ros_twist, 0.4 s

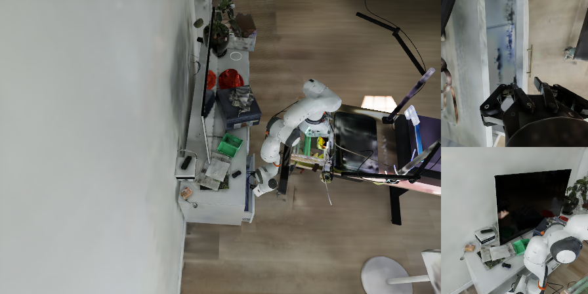R 256 397 246, 28 -18 -94, -95 -17 -25, 51. Camera 308 1256 2320, 13 -49 -87, -97 -25 0

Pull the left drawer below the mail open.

twist: {linear: {x: -0.078, y: -0.015, z: 0.009}, angular: {x: -0.13, y: 0.40, z: 0.01}}
gripper: {position: 0.050}
